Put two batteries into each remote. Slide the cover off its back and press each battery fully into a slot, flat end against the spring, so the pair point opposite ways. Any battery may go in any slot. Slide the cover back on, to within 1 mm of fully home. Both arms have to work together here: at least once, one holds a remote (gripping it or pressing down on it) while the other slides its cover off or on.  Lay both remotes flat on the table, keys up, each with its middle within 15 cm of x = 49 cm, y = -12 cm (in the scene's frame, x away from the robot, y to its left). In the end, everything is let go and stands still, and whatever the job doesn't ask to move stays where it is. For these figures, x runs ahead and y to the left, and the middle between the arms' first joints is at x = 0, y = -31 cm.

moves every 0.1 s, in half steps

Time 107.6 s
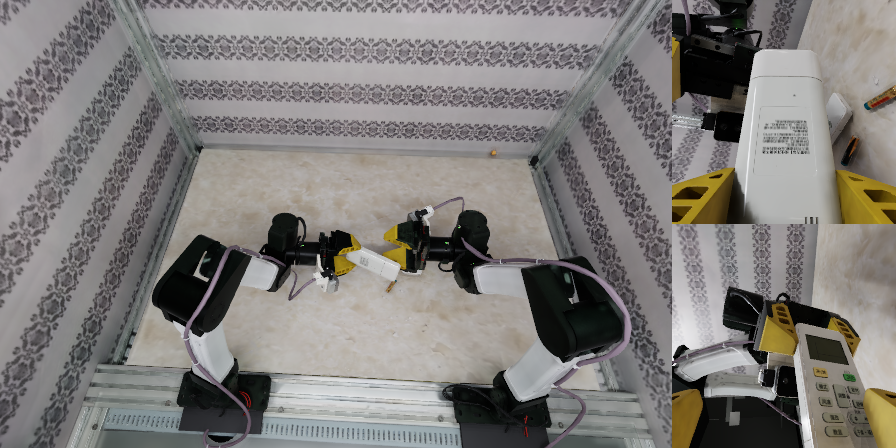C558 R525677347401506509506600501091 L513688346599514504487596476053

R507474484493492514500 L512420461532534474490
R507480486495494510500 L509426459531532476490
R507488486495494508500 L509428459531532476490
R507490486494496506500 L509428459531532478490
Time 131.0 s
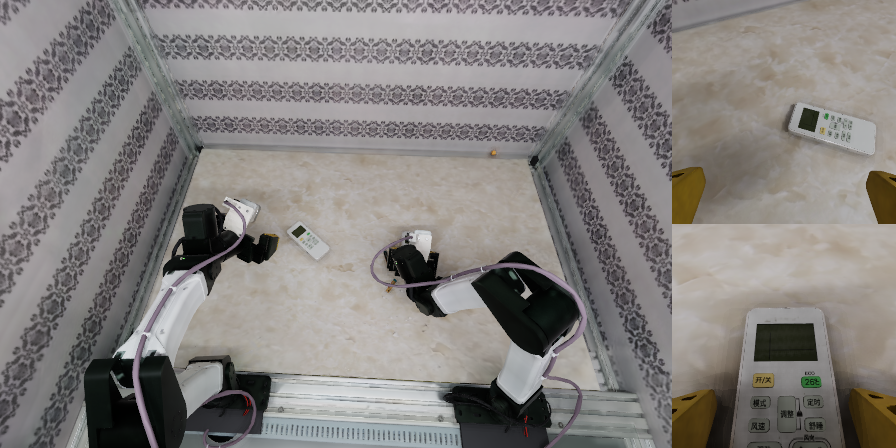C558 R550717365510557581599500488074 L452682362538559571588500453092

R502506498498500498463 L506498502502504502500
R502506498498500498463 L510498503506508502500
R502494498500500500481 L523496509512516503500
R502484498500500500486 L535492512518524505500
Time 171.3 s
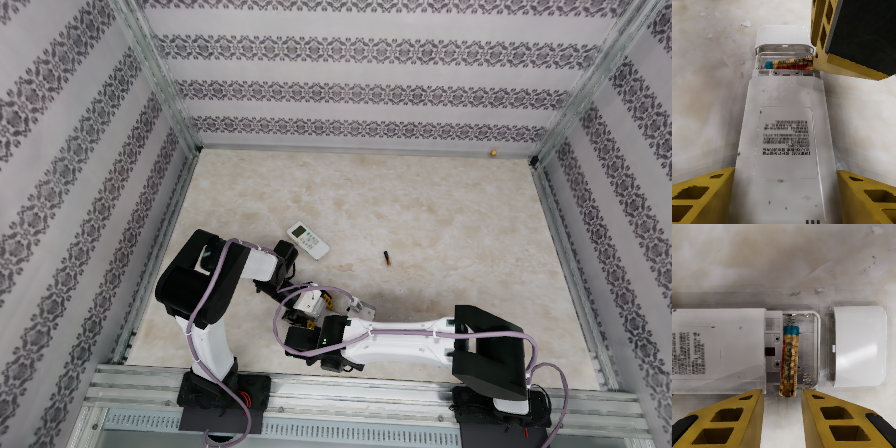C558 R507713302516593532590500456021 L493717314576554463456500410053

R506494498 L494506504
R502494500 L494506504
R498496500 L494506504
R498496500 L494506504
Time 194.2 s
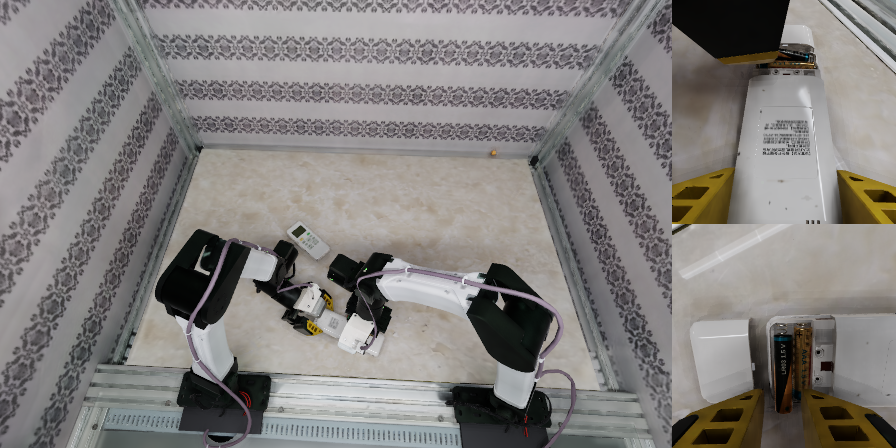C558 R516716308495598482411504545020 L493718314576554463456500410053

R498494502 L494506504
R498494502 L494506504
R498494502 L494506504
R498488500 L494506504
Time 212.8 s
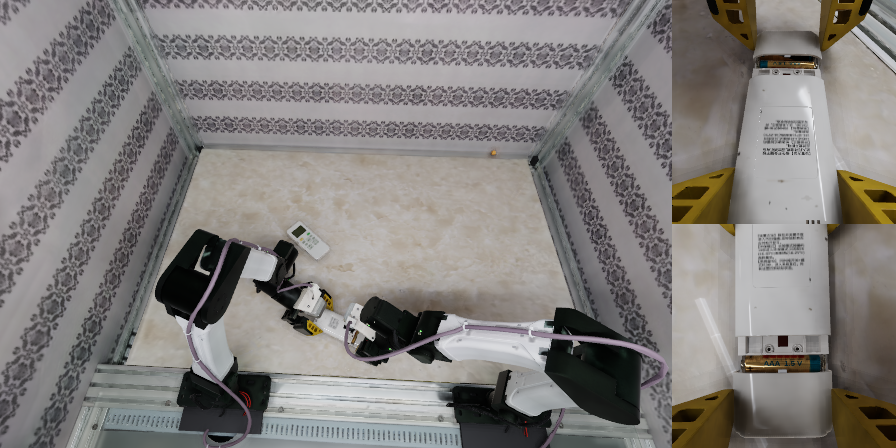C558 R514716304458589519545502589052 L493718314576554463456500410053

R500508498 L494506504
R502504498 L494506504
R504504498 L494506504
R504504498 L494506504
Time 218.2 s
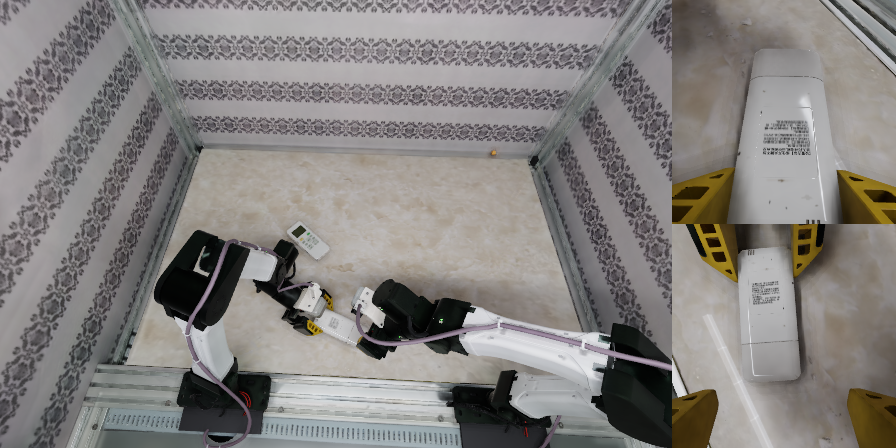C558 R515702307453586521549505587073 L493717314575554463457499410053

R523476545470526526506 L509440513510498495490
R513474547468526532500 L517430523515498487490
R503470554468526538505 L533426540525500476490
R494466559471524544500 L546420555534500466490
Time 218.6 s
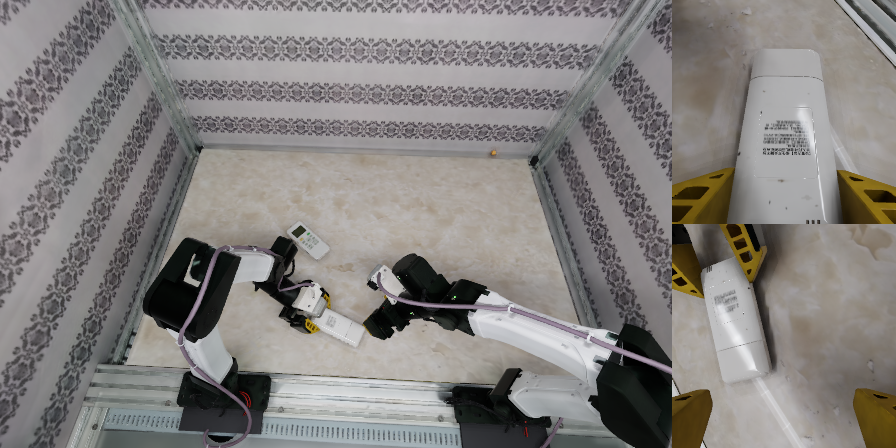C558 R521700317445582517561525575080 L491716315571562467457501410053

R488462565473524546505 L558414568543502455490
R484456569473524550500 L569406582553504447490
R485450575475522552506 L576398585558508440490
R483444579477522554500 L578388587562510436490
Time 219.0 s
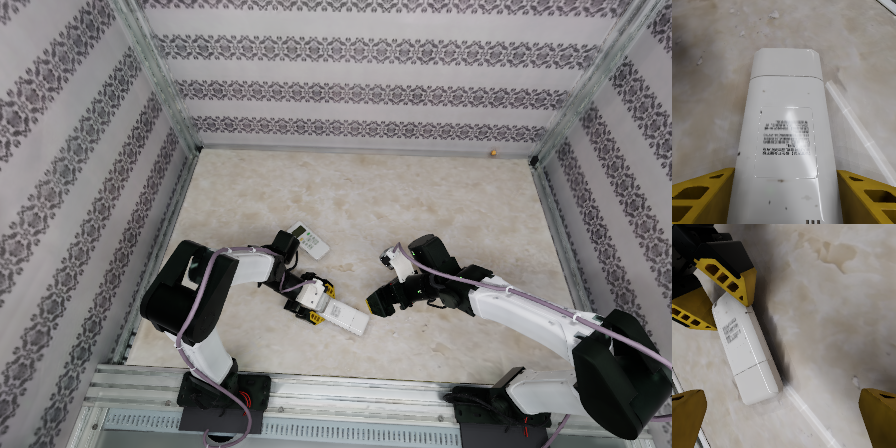C558 R522699327434574514565547559087 L495714322575562477458518411053

R480446559487512543505 L569392570550510443490
R482444557487512543500 L568384564552512439490
R486442561483512545500 L570376560554516436490
R495442574479516549500 L572368558560518432490
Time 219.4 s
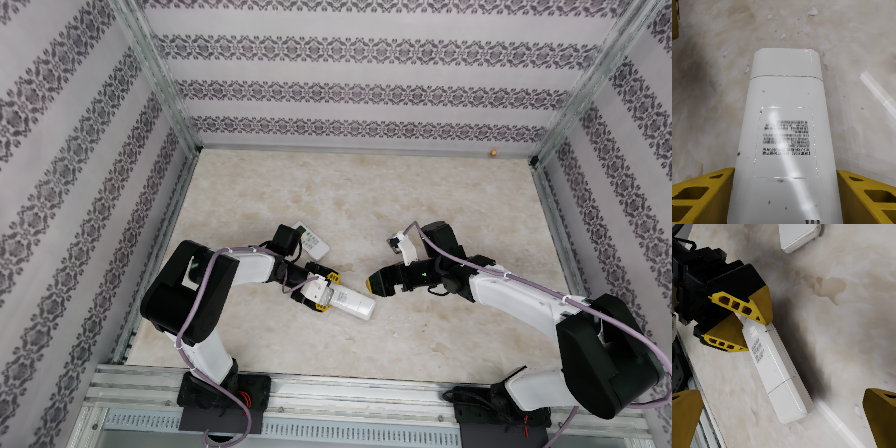C558 R522696335423563514561564547090 L499712331580558488460538417053

R494448557486510539500 L563376540548520439490
R491444553487510541500 L560374530548524437490
R493438553483508545500 L560374522550528437490
R500436566479512551500 L559372520556530434490
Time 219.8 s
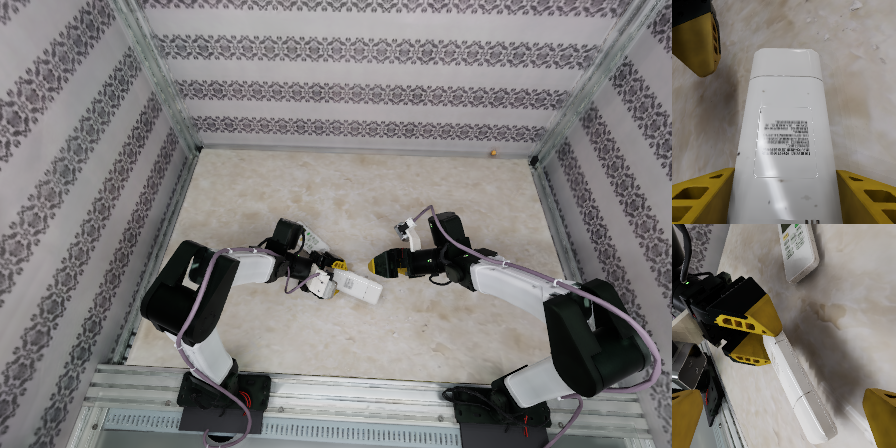C558 R523693342415551515552578535090 L504707339586550498465558427053

R504432562477510554500 L557376512560534434490
R501426552477506556500 L554380505560536436490
R500420538477502556500 L550382497560538438490
R504418528475500556500 L546380491562540440490
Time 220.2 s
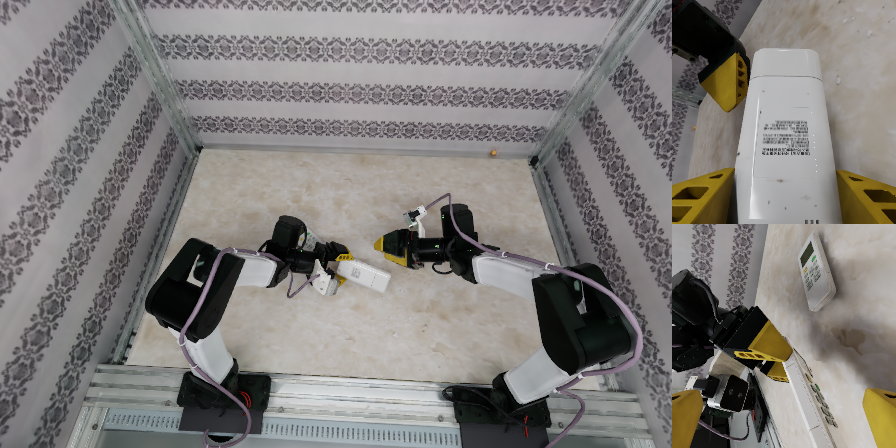C558 R524687350406532516534592519090 L508702344593537505472577443053

R506422506473494554500 L541370483564542442490
R509432483471490552500 L537366476567542444490
R508444469473486544500 L532366466565544448490
R508450467478486533500 L526376460561542454490
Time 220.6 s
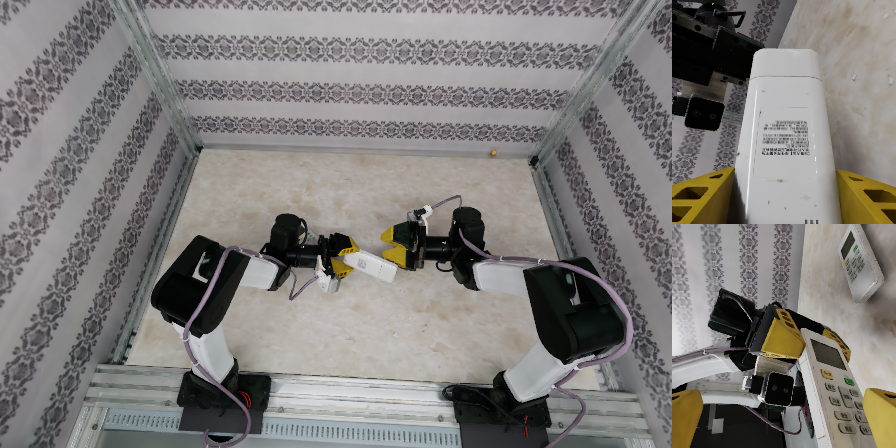C558 R524680348401512511512599504090 L512693347597522507482591464053

R508452471486488527500 L519388457555542458490
R509462481493492518500 L515404453544540467490
R509474485495494512500 L511416451540538471490
R509480489497494510500 L509420449538538474490
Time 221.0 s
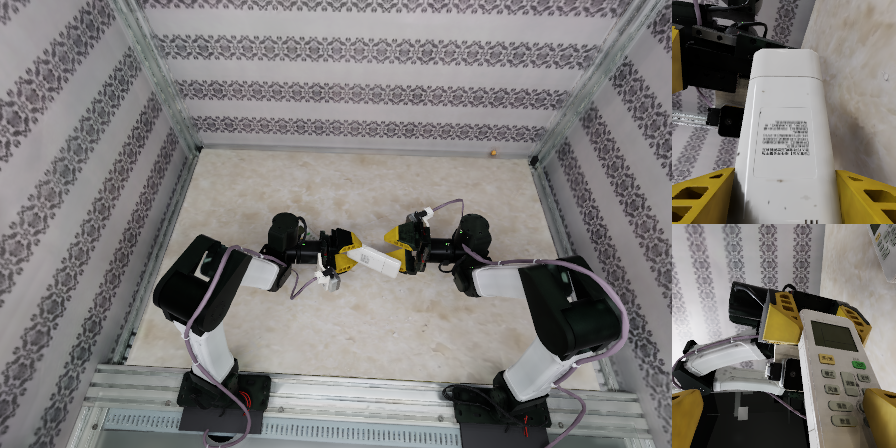C558 R524676345400504507504600500090 L513687347599514506488596476053

R509486489497496508500 L509420447538536474490
R509490489494496506500 L509422447538536474490
R510492493496496504500 L507426449537536476490
R508494498 L505428452537534478490
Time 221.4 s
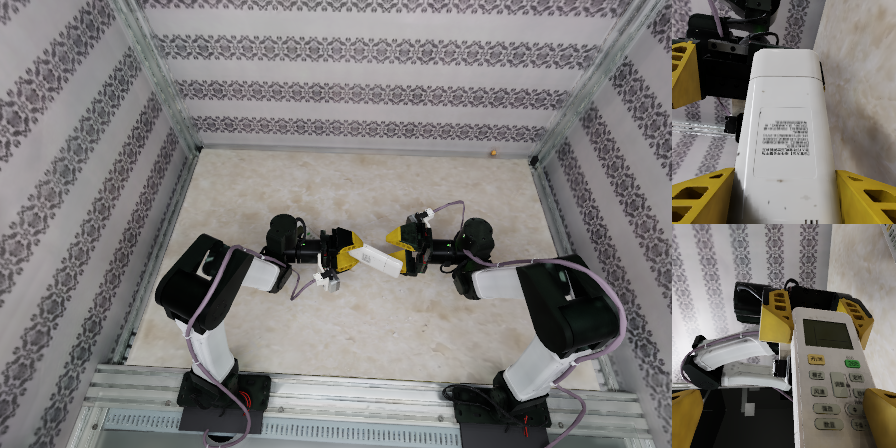C558 R524674343400500506500600498090 L514684346600508504493599485053

R508498499 L505434454533532480490
R508500501 L503438454529532484490
R508500501 L503444454525530486490
R506500502 L503448454523530487490
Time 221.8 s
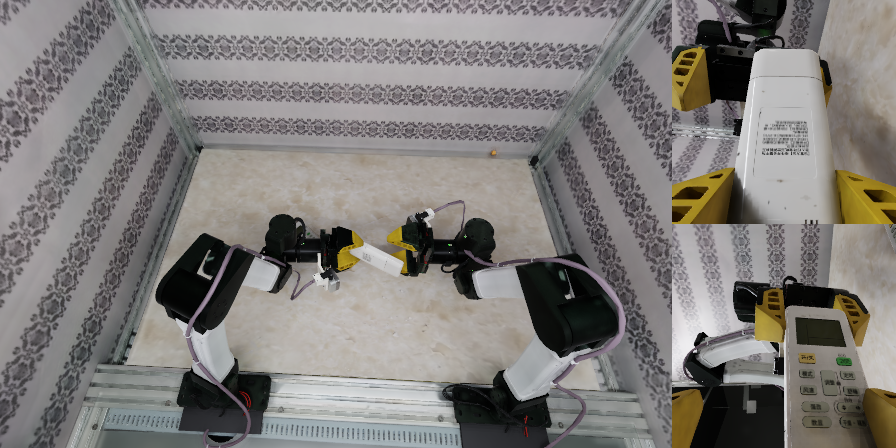C558 R525674343400500504500600498090 L514682346600506503495599488053

R504500502 L503448454523530487490
L503446454523530487490
L501450456523530489490
L502456462519526489490
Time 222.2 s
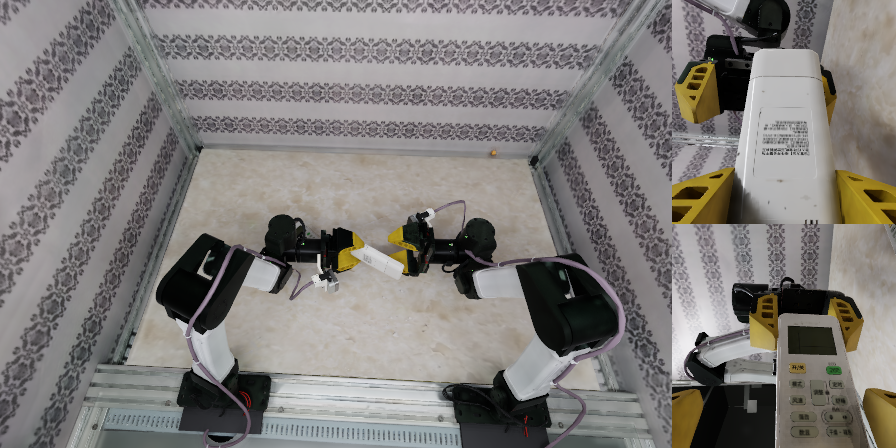C558 R525674343400500504500600497090 L515680344600503499496600492053

L500460468517522491490
L500466476514516493490
L499476484508512496490
L499488492504508498490
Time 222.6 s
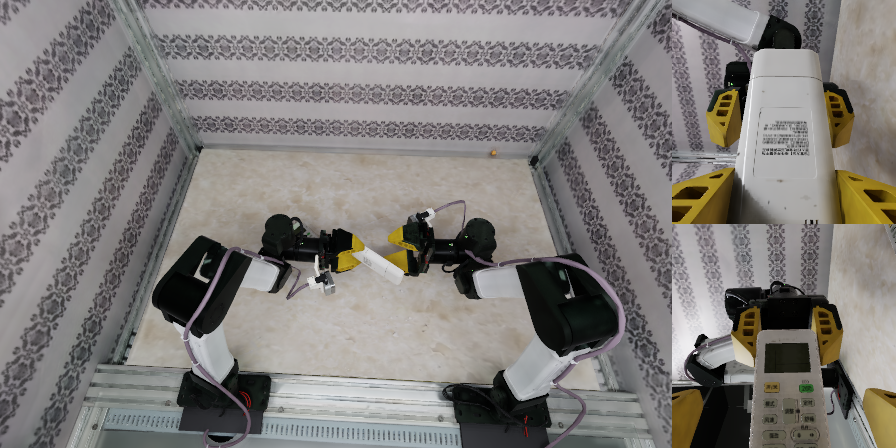C558 R525674343400500504500600497090 L515676340600500491500600498053

hold
L500502504
L500504506
L500506506
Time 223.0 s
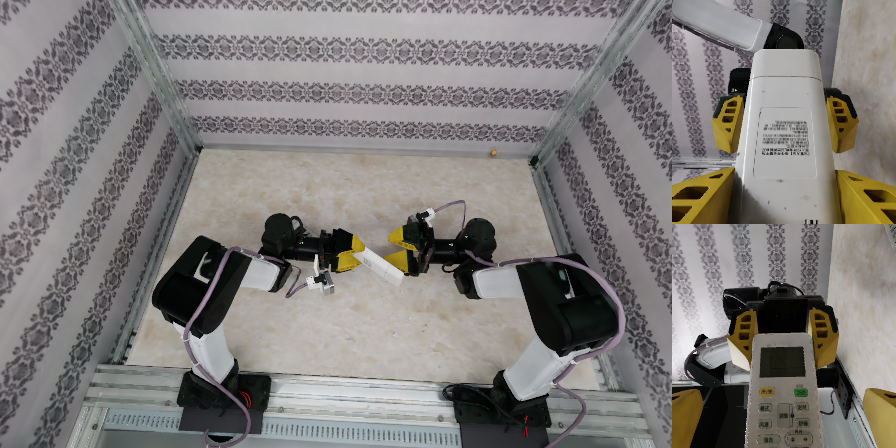C558 R525674343400500504500600497090 L515675339599500489500600499053

L500506506
L500506506
L500506506
L500506506
L500508504
L500508504
R498500496 L500508504
R494500492502502500500 L500508502
R487500483502504502500 L500508502
R478498473504506502500 L500508502
R474492472506506502500 L500508502
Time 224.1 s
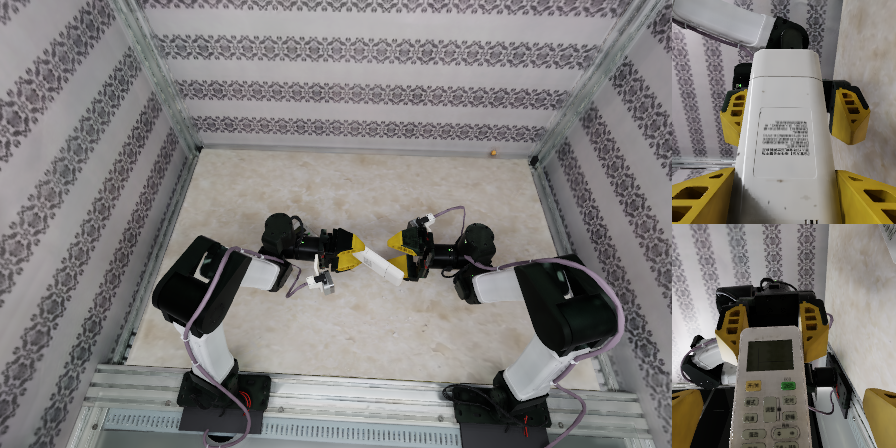C558 R525677341400501505500600495090 L515675340599499489501600500053

R470484474508504503500 L500506502
R477474479512506503500 L500506500
R481470483514506503500
R483468485512504503500
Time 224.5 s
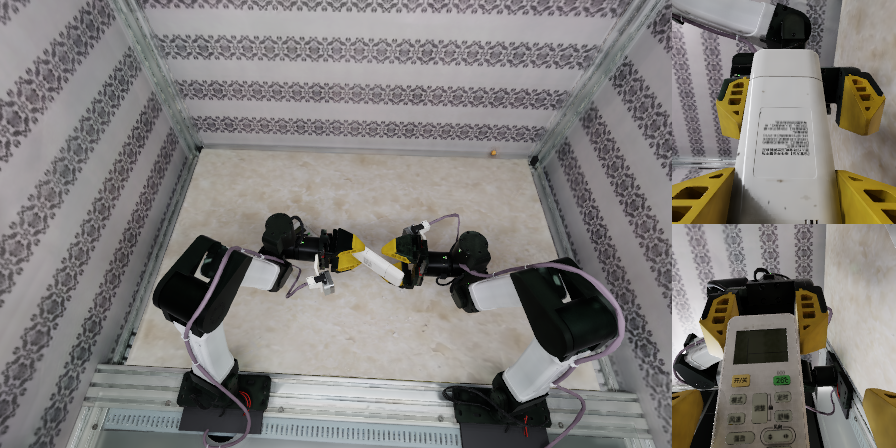C558 R522677337400501506500600495090 L515675340599500489500600499053

R481472485512504503500
R483476487510502503500
R485478485510502503500
R487474487510502503500
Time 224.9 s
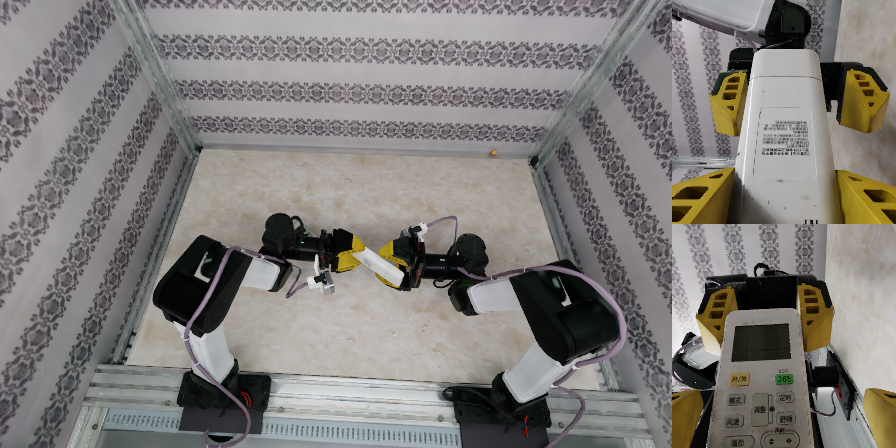C558 R520678336400501507501600494090 L515675340599500489500600499053

R489474489510502503500
R491472491512502503500
R494474492512502503500
R494476492510502503500
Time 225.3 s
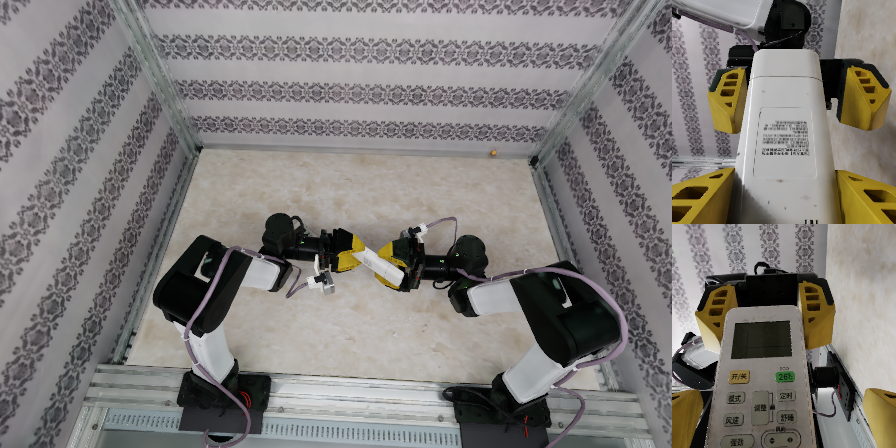C558 R520677336400501507501600495090 L515675340599500489500600499053

R492476493510500503500
R492474493510500503500
R494476494510500503500
R498484498508502501500
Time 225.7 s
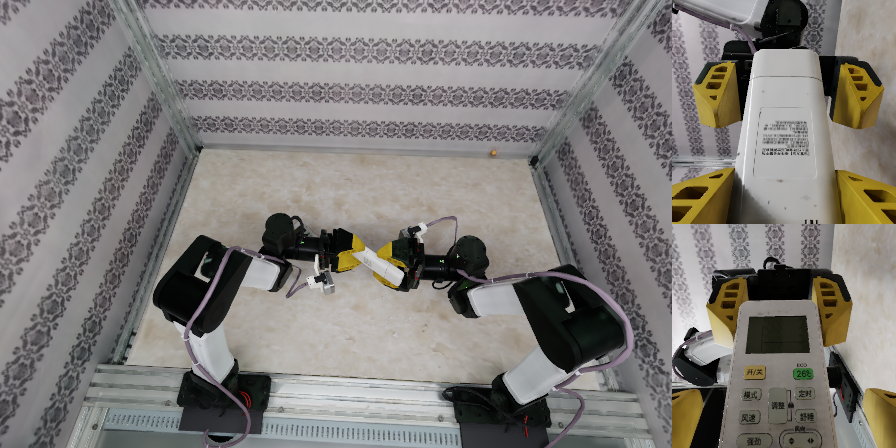C558 R519675335400499507499600498090 L515675340599500489500600499053

R500494500
hold
hold
hold
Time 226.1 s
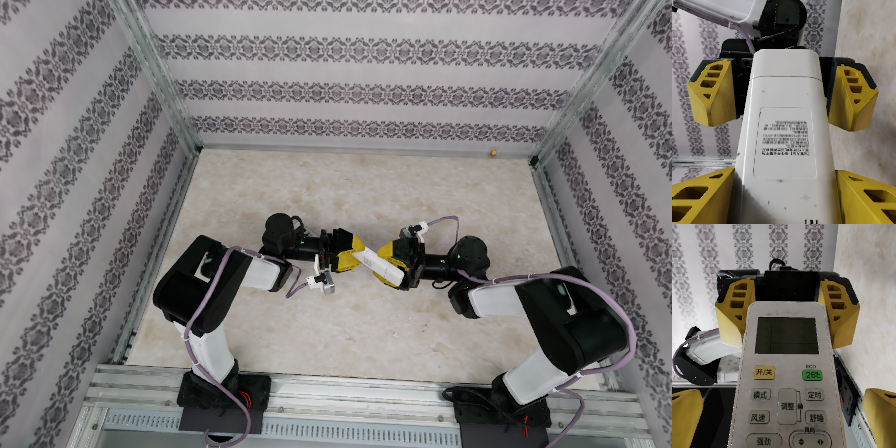C558 R519674335400499508499600500090 L515675340599500489500600499053

hold
hold
R500502500498500500460
R500502500498500500460
R500502500498500500466
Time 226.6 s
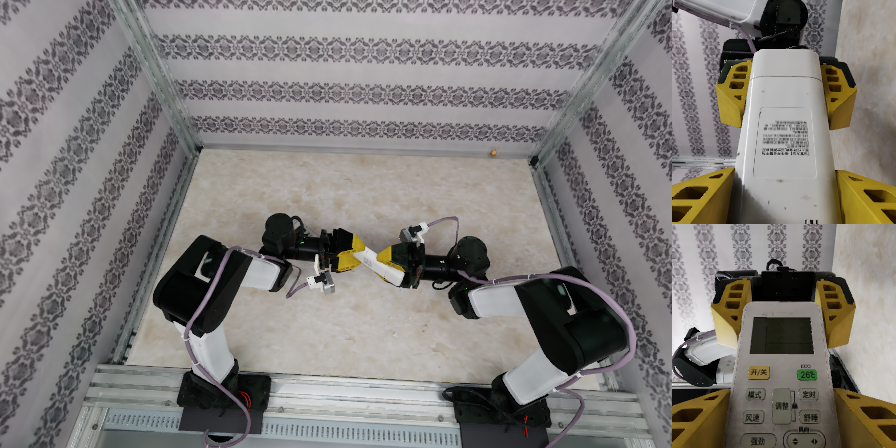C558 R519674335400499508499600500053 L515675340599500489500600499053

R498500500500498500485
R498500500500498500485
R498500500500498500485
L500502500500500500531
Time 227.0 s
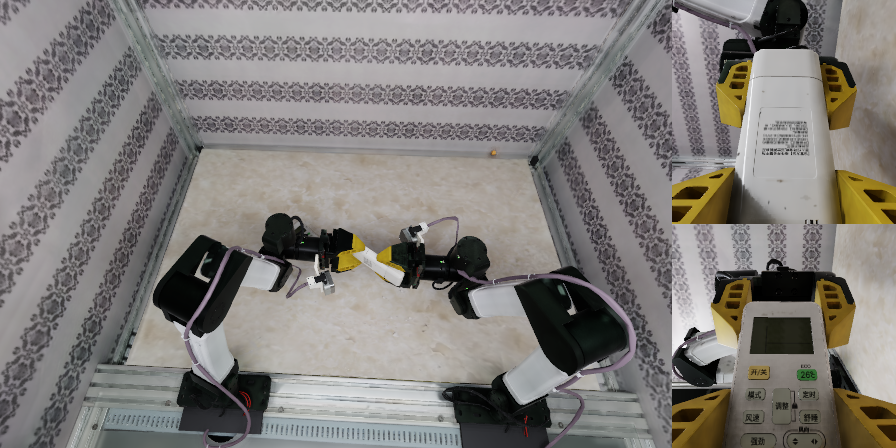C558 R519674335400499508499600500053 L515675340599500489500600499057

L500502500500500500531
L500502500500500500522
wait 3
R502500504 L494500498
R502500508 L488498497
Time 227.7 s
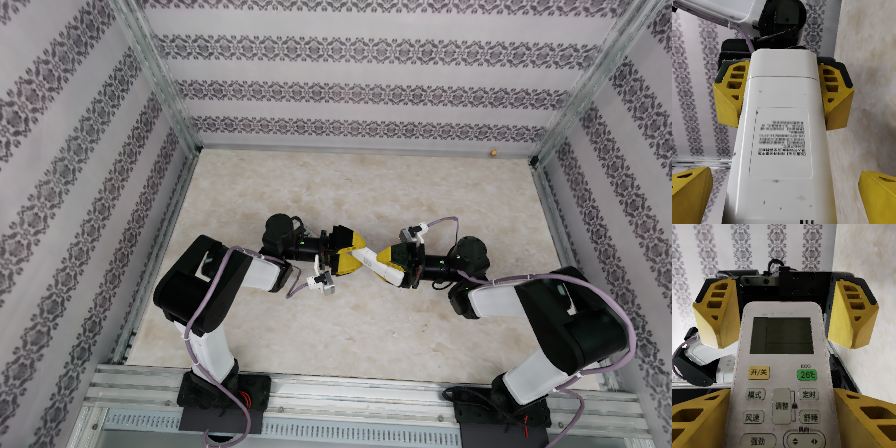C558 R519674335400499508499600500053 L515676339599500489500600498083

R507498514 L475498492
R511500517 L463494488
R512504529500502498490 L453486491500498500500
R513506541504506498490 L449476489498496498500
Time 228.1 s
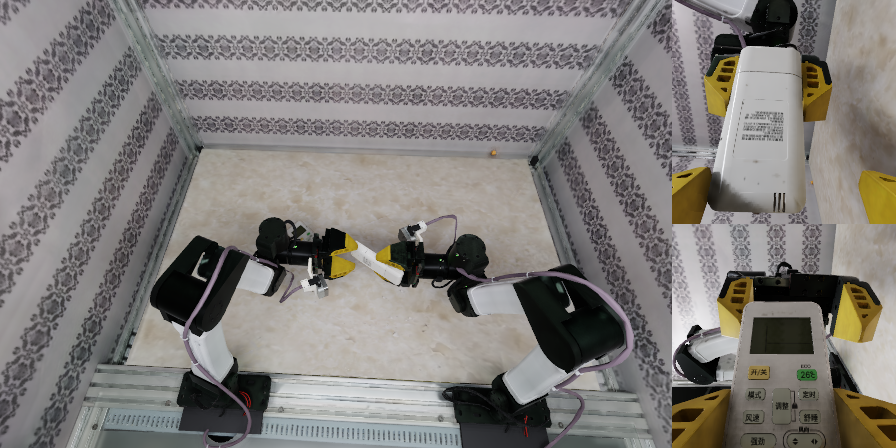C558 R519674336400499507499600500053 L510679340600501494498600494083

R506504564514514495490 L454468501488492499500
R497512578519520491490 L463468510480490501500
R486524589521524485490 L473468520472486502500
R480534597523530483490 L476470528466482502500
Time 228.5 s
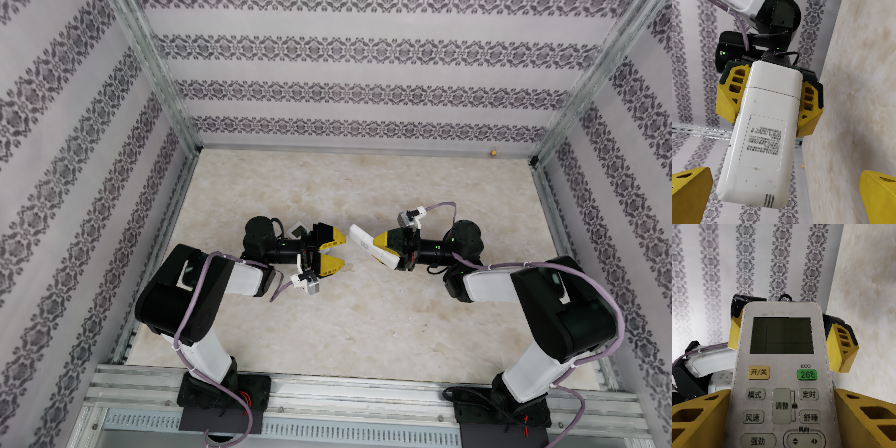C558 R518673344401500511501599511053 L504677342600502500498599485083

R483536585519528483490 L482474525470484502500
R479544581521528479490 L480478533468480502505
R475546584524528474490 L478474539466476500505
R480538571521524477490 L482470535476480500500
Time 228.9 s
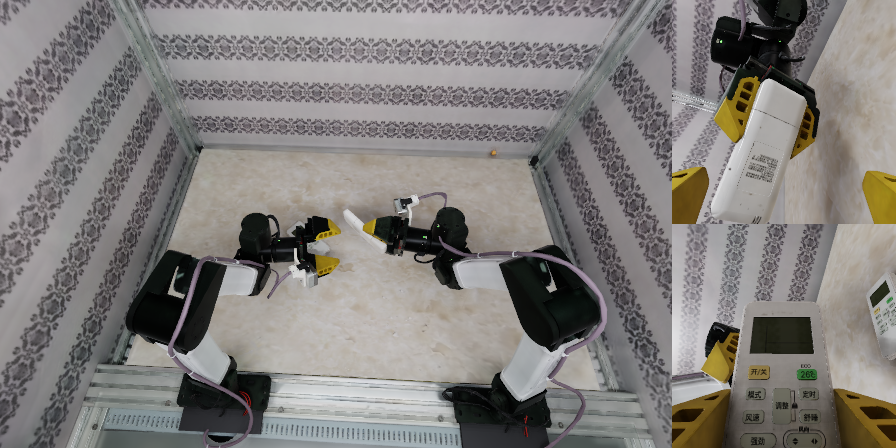C558 R513676357403506524512596525053 L501678346599506510498594465088

R481542573522526473490 L478466537474476500500
R481548577524526468490 L475462542470474500500
R475554586528528462490 L467458548466468498500
R477560588529528458490 L465458552464466498500
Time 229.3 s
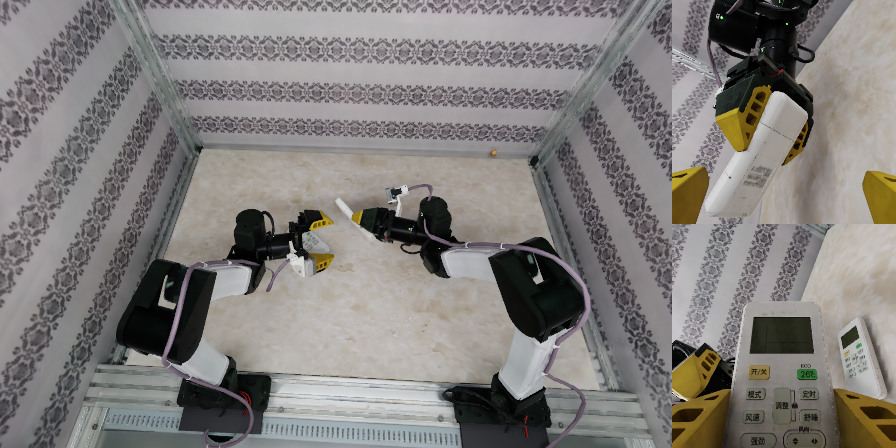C558 R509679367406512533524591535053 L498677351597510521501587450088

R481564581529526454490 L463462548464466496500
R485564577529524452490 L461464547462466496500
R488564571529520450490 L459464543464464494505
R490564565529518448490 L456462541464464494505
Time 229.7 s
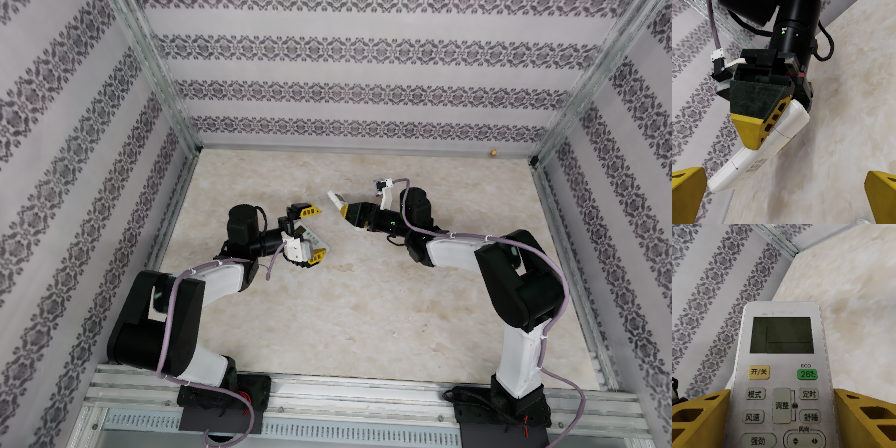C558 R503686378414525545547575546053 L491678358591519537513571431091

R492562559529516446490 L456460539465464492500
R491560555527514444490 L454460537465462492500
R493556551527512444490 L452460533467462492500
R497554548524510442490 L450460529467462492500
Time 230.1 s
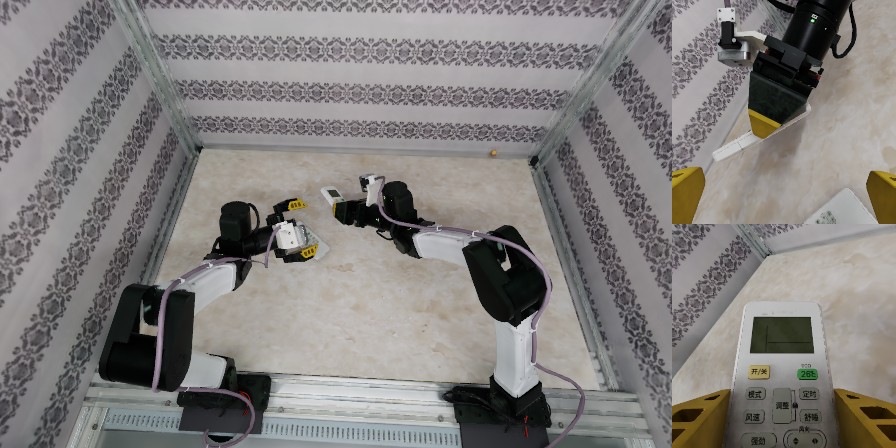C558 R499691386424537553564555554053 L484679362583527549528555421092

R501556544522508442490 L448458527469462490500
R503556540522508440490 L447460523469460490500
R504562536520506441490 L447460519471460490500
R506564532520504439490 L445460516471460490500
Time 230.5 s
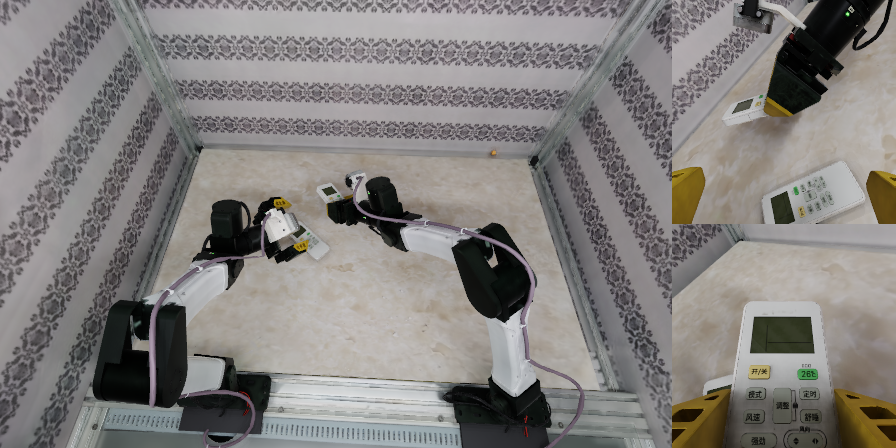C558 R497695391433546559574533558053 L477680364574536557544539419092

R508568528516502443490 L443458514473460490500
R511568523515502447490 L442458510473458488500
R513568519511504457490 L444458506475458488500
R513564515508504467490 L444458502475458488500
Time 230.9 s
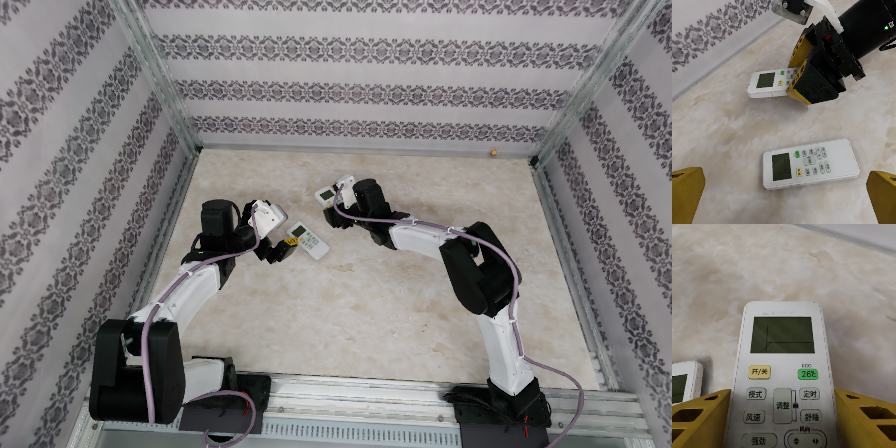C558 R497704393445555563579508561053 L467681364560547564564520426092

R513560511505504478490 L442458500477456489500
R511554509503504486490 L440458498479456489500
R509548509501504492490 L443458494481458489500
R507540510504504496490 L449460493485462489500
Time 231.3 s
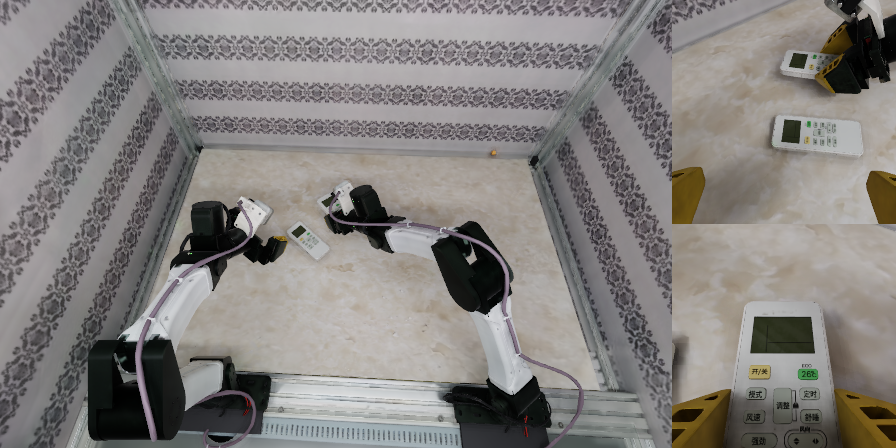C558 R498711393449560562579503561053 L458683363547557567579505440092

R505532510 L464458496494470492500
R503526512506504500490 L474460500498478494500
R503524510506504500490 L478460503504482496500
R505526510 L480460507506486496500
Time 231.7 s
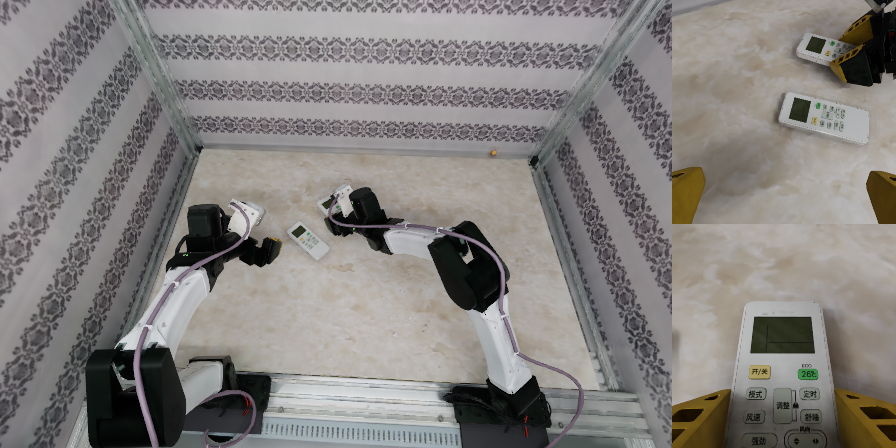C558 R498714394449559562579503561053 L454685361541563566586499449092

R504526508 L487460509512490495500
R504526508 L493462510514494497500
R506526508 L497466510516498497500
R506526506 L497468510516498499500
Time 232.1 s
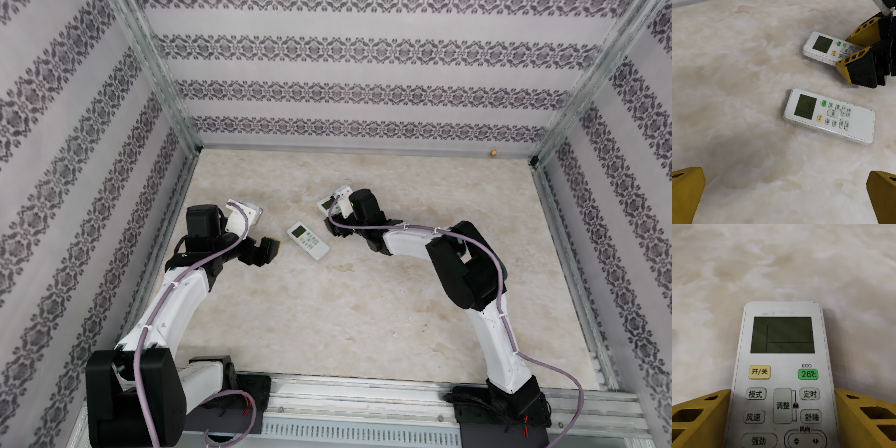C558 R497715394449559563579503561053 L452686360538564567588497453092

R506524506 L499470510516500499500
R506522506 L499466512518500499500
R508522503 L499462514518500499500
R508522503 L499462514518500499500
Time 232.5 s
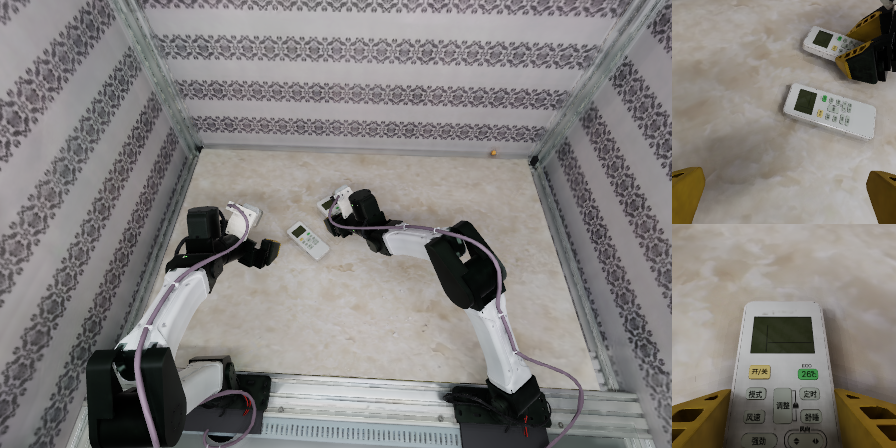C558 R497715394449559563579503561053 L452687360538565566588496453092

R508522503 L499458516520500499500
R508522503 L501458516520500499500
R508522501 L501462514518502499500
R506514502 L501470510514502499500
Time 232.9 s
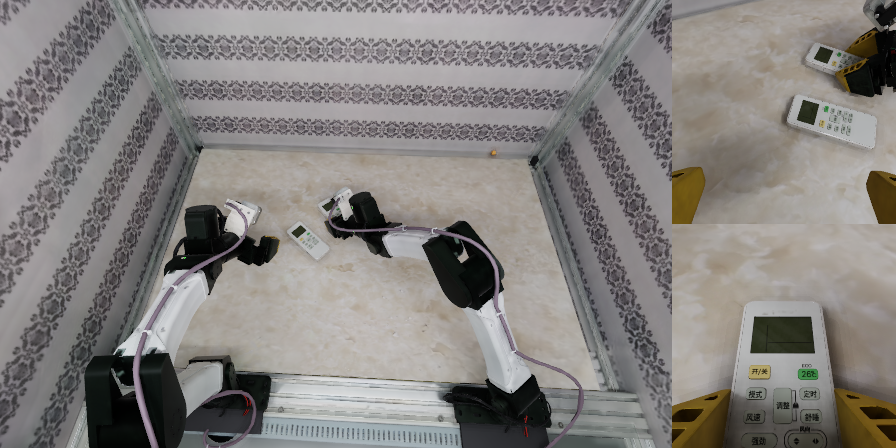C558 R498718394450558564580501561053 L452683361537561570588499453092

R502504502 L500484506508502498500
R502504500 L504492504
L506496500
L506498498
